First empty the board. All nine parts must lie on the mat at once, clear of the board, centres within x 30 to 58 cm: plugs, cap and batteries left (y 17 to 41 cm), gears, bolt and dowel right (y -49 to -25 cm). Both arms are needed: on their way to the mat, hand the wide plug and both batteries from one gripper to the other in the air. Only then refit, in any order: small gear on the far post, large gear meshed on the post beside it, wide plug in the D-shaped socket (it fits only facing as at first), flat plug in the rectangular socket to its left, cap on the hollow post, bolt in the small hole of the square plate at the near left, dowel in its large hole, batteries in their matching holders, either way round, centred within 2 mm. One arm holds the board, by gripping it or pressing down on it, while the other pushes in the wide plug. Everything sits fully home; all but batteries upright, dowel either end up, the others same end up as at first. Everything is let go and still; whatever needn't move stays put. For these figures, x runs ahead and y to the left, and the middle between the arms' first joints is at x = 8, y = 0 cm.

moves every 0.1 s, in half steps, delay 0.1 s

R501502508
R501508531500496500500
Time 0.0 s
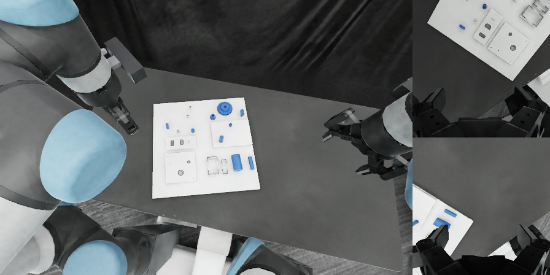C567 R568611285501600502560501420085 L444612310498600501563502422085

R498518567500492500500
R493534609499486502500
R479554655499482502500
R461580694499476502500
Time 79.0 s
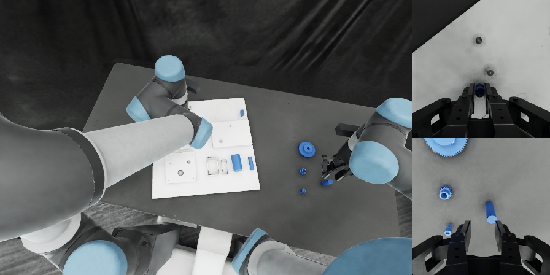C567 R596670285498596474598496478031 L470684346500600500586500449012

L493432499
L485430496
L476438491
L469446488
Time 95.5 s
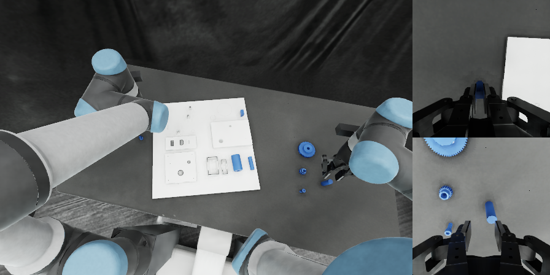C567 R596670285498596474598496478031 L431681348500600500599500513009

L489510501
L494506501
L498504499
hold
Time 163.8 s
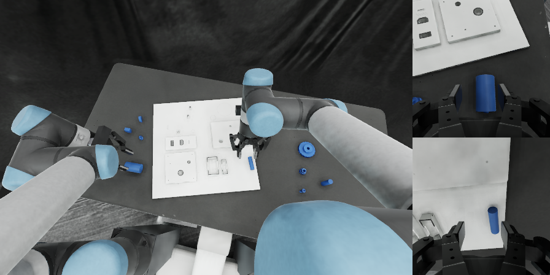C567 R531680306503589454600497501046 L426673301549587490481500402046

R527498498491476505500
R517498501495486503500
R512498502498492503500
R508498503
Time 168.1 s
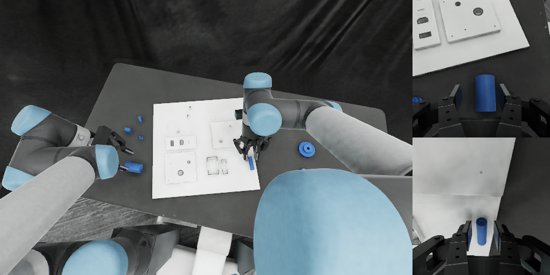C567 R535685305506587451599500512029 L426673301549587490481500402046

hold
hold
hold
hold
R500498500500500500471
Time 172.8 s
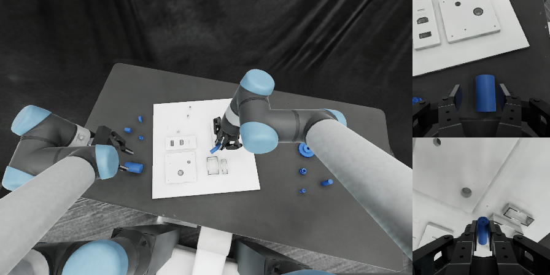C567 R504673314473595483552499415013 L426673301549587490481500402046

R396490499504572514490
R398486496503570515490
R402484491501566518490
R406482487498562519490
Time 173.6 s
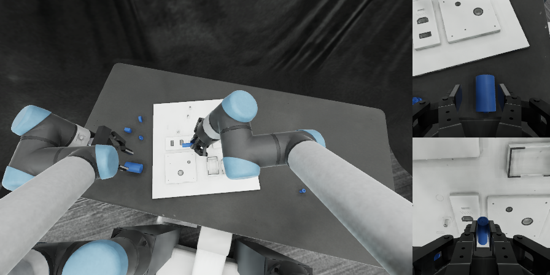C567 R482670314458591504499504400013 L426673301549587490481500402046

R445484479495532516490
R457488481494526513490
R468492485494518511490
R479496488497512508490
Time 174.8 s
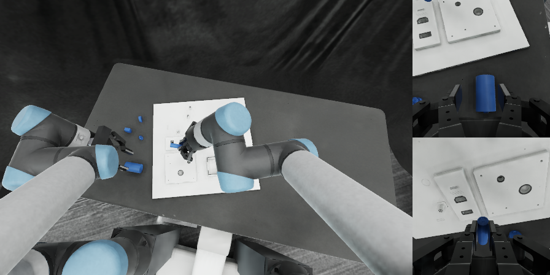C567 R473667312451587509481500402013 L426673301549587490481500402046

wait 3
L514496508
L549486529500500503500
L599472553
L651456571
L691446575
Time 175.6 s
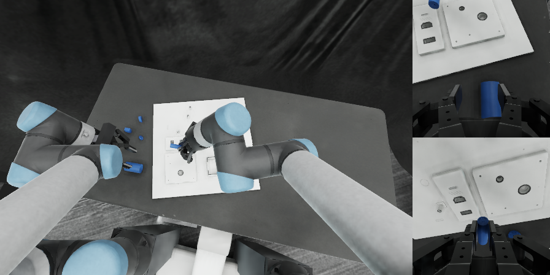C567 R473667311451587509481499402013 L431672304548587490481499402046

L704442565
L678448547501502498500
L628462528
L580476515
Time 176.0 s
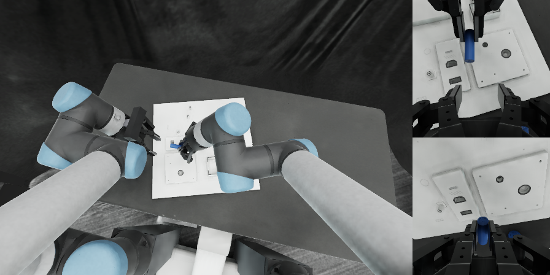C567 R473667311451587509481499402013 L453666312548587490481499402046

L542486508
L522492505
L510494503
L506496502
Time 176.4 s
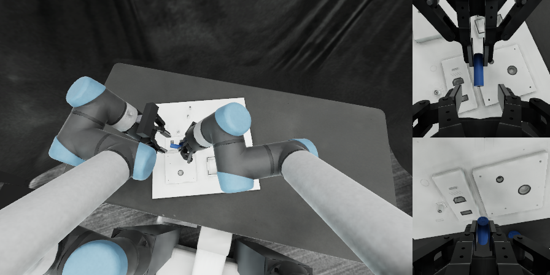C567 R473667311451587509481499402013 L460664313548587490480499402046

L503498502
hold
hold
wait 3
L500502500500500500483
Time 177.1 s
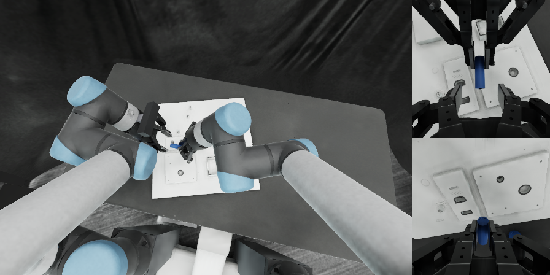C567 R473667311451587509481499402013 L461663314549587490480500402046

L501504498500500500483
L504504498500500500483
L504506498
L505506497
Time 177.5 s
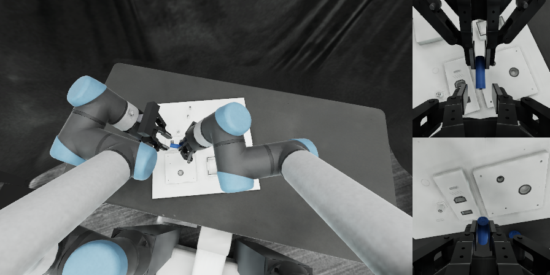C567 R473667311451587509481499402013 L461663314549587490480500402030

L505508497
L507508495
L507508495
L507508495
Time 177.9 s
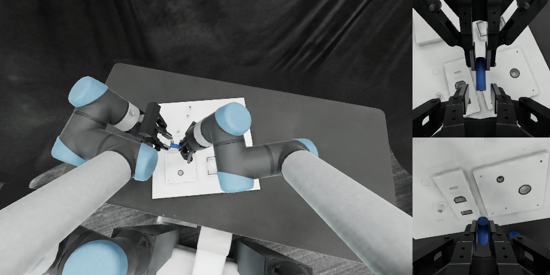C567 R473667311451587509481499402013 L462664314549587490480500402029

L507508495
L507508495
L507510495
L505510497
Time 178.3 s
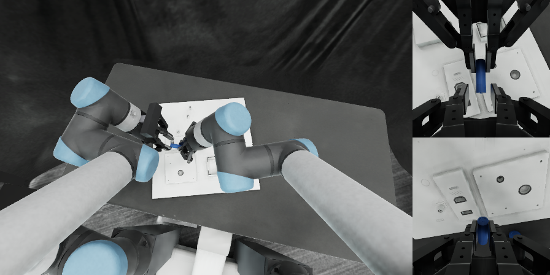C567 R473667311451587509481499402013 L463664313549587490480500402029

L505510497
L505510497
L504510495
L505508494
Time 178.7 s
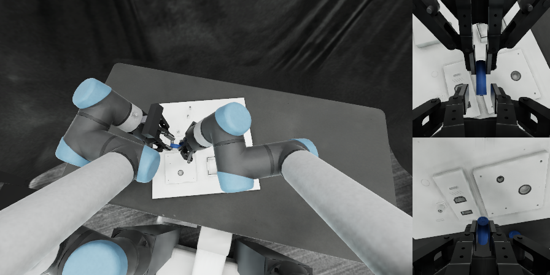C567 R473667311451587509481499402013 L464665313549587490480500402029

L505508494
L507508495
L507510495
L505508497
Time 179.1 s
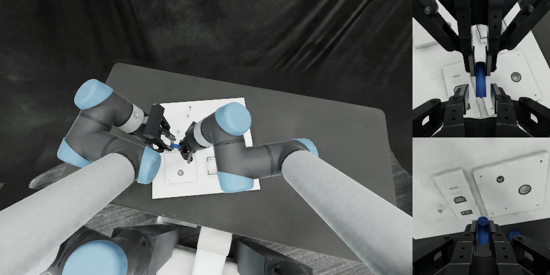C567 R473667311451587509481499402013 L465665313549587490480500402029

L502508497
L501506496
L500506497
L500504497
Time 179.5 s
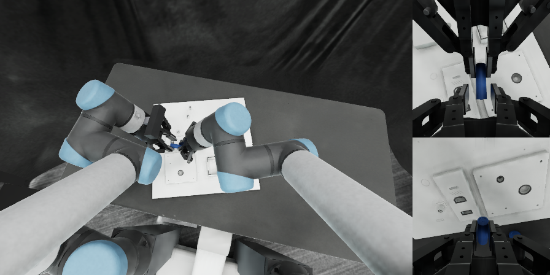C567 R473667311451587509481499402013 L465666313549587490480500402029

L500504497
hold
hold
hold
L500500500500498500471
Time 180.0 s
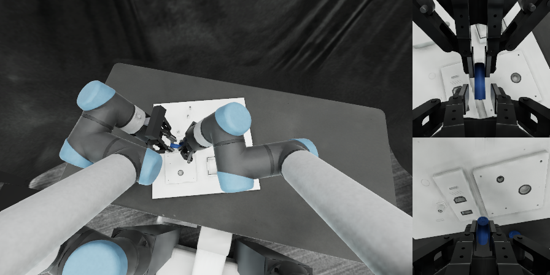C567 R473667311451587509481499402013 L465667313548587490480500402029

L500498500500498500471
L500498500500500500471
hold
L500498500500500500485
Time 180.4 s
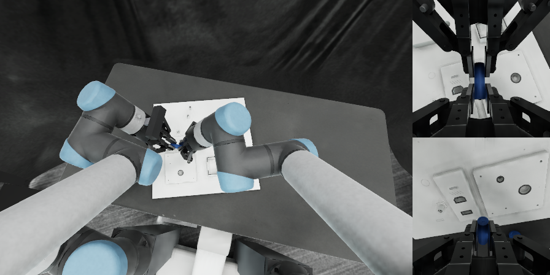C567 R473667311451587509481499402013 L465667313548587490480500402014

L500498500500500500487
L500498500500500500487
L500498500500500500487
R500500500500500500517
R500500500500500500517
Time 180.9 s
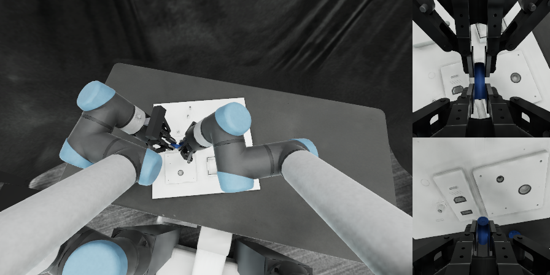C567 R473667311451587509481499402013 L465667313548587490480500402013

R500500500501500498517
R500500500501500498517
R500500500501500498514
R501498498
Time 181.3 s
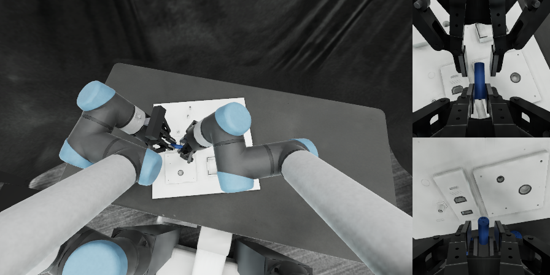C567 R473667312451587509481500402030 L465667312548587490480500402013

R504492498
R508486496
R517470495
R525456494
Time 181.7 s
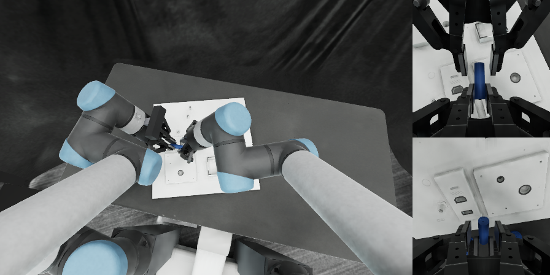C567 R473666311451587510481500402030 L465667312548587490480500402013

R528454494
R525454494
R518466496
R511476499
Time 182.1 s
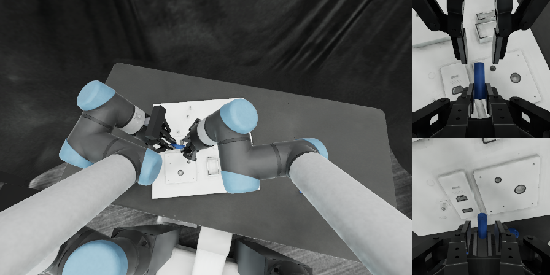C567 R476662311452587509481500402030 L465666313548587490480500402013

R507484501
R504490501
R503492502
R502494501
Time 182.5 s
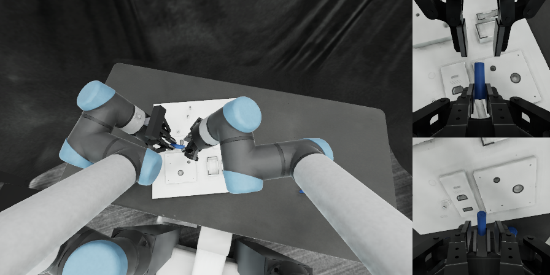C567 R477660310452587509481500402030 L465666313548587490480500402013

R500496503
hold
hold
hold
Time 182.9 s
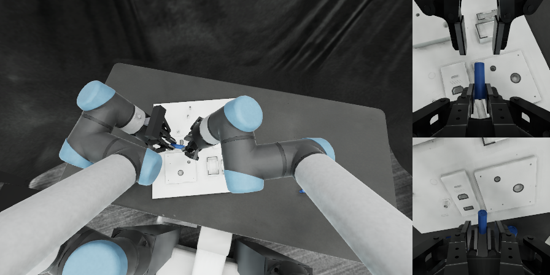C567 R477659311451587510481500402030 L465666313548587490480500402013

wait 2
L491504505
L462516516
L421530529500500503490
L372548539
L328562542
L295574536
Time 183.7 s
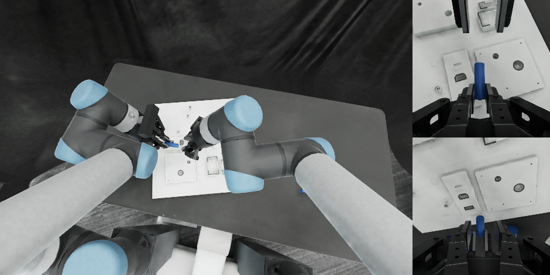C567 R477659311451587510481500402030 L457669316548587491480500402013

L279580521
L281578505
L305570491500498497490
L349554485
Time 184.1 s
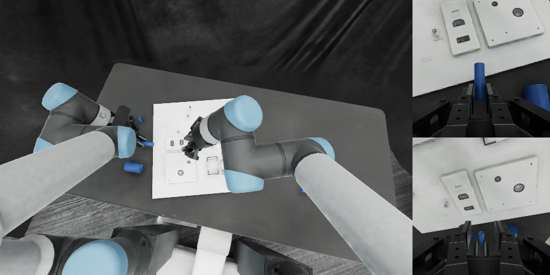C567 R477659311451587510481500402030 L432678320547588491480500402013

L399538486
L440524488
L469514494
L484508495
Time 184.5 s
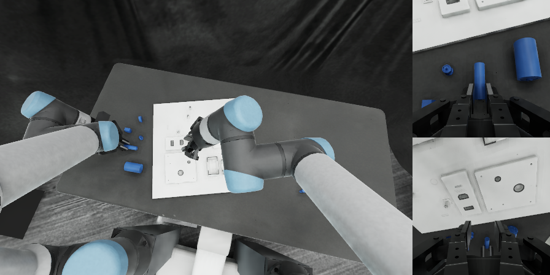C567 R477659311451587510481500402030 L418683318548587491481501402013

L492504497
L495504496
L497502498
hold
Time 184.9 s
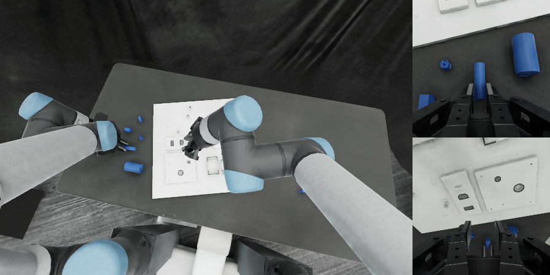C567 R477659311451587510481500402030 L417683318549587491481501402013

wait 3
L502502501
L502504501
L502506501
L502508501
L502508501
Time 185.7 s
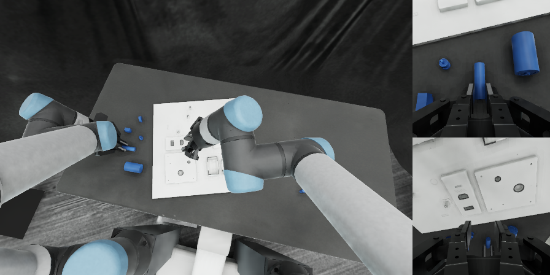C567 R477659311451587510481500402030 L416684318549587491481500402013

L501508498
L501508498
L501510498
L501510498
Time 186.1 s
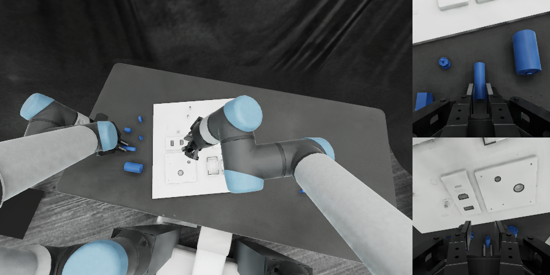C567 R477659311451587510481500402030 L416685318549587491481500402013

L501510498
L501508498
L502506497
L502506497
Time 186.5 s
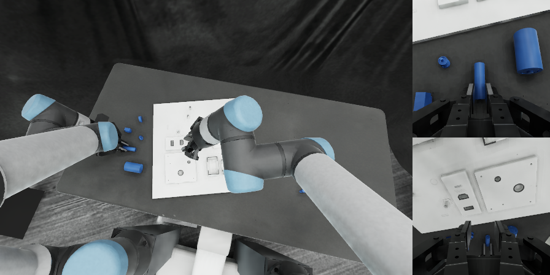C567 R477659311451587510481500402030 L416686318549587491481500402013

L502504497
L501504498
hold
hold
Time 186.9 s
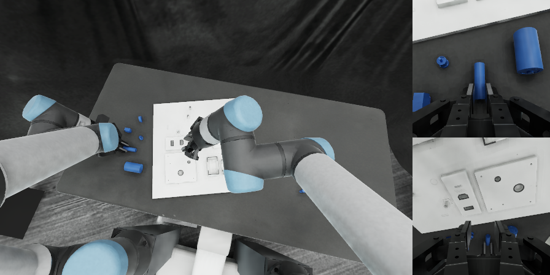C567 R477659311451587510481500402030 L417686318548587491481500402013

hold
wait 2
L500500500498500499516
L500500500498500499516
L500498500498500499516
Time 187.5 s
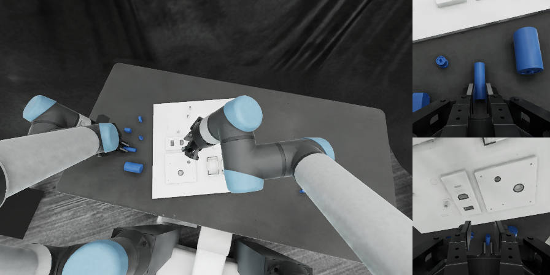C567 R477659311451587510481500402030 L417687318549587491481500402013

L500498500500500500516
L499498502500500500508
hold
L499488502
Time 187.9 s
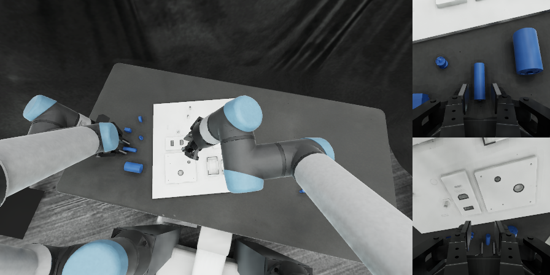C567 R477659311451587510481500402030 L417687318549587490481500402029

L499480502
L499462502503500510500
L499446502505500519500
L498440509508500529500
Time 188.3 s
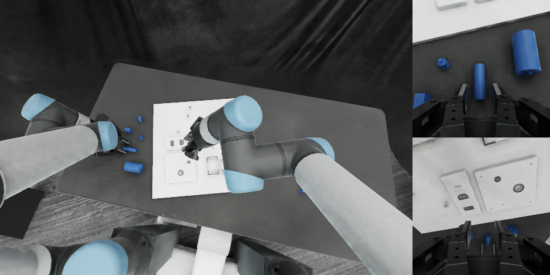C567 R477659311451587510481500402030 L417685318548587490481500402029

L499438514507500536500
L499446520507500539500
L500454526509500540500
L499468520506500531500
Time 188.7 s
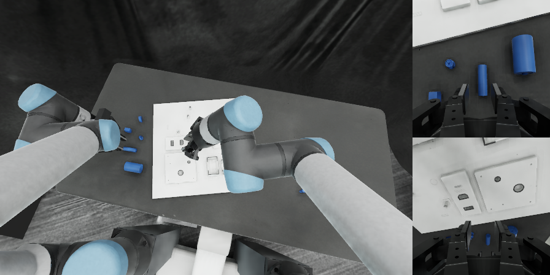C567 R477659311451587510481500402030 L416678319536593493481500402029

L500480516505500522500
L501488508503500512500
L501494506502500507500
L500496503
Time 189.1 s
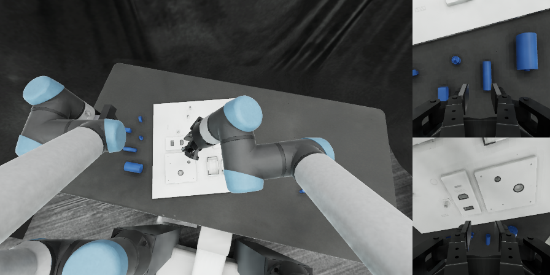C567 R477659311451587510481500402030 L416675321526596494481500402029

hold
hold
hold
hold
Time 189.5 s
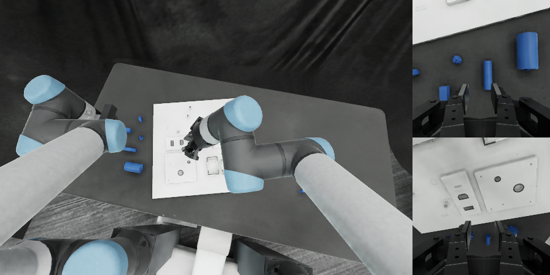C567 R477659311451587510481500402030 L416674322525597495481500402029

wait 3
R518510512
R566532545
R632564584
R701594614
R678582598
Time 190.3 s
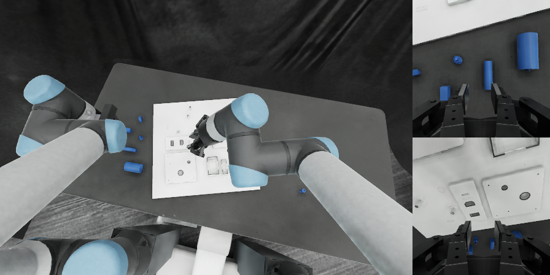C567 R484662315451587510481500402030 L416674322525597495481500402029

R708594599
R709592581
R685582566
R638560545
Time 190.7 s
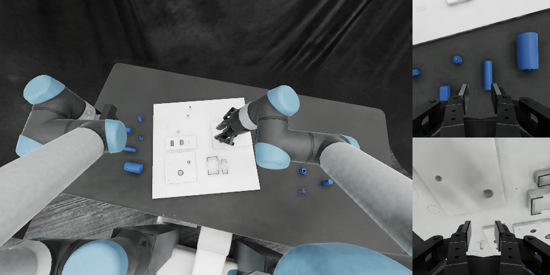C567 R508673327452587510481500402030 L416674322525597495481500402029

R588538527
R549520516
R524510509
R512506507
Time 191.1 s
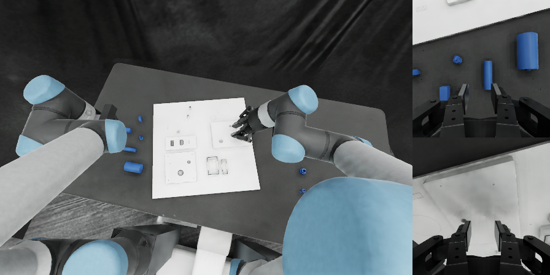C567 R521679331451587510481500402030 L416674322525597495481500402029

R506504505
R505502504
hold
hold
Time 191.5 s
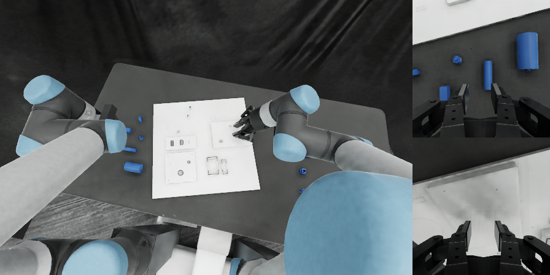C567 R522679331451587510481500402030 L416674322525597495481500402029

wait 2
R498502499
R498504499
R498506499
R498508499
R498510499
R498510499
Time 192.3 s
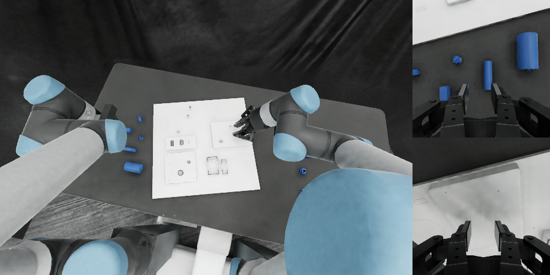C567 R522680332451587510481500402030 L416674322525597495481500402029

R497510498
R498510496
R498510496
R498510496
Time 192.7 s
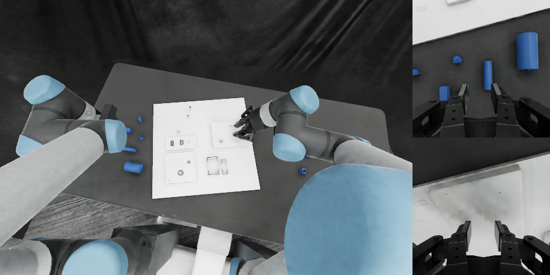C567 R522681332451587510481500402030 L416674322525597495481500402029

R497510495
R497510495
R497508495
R497508495
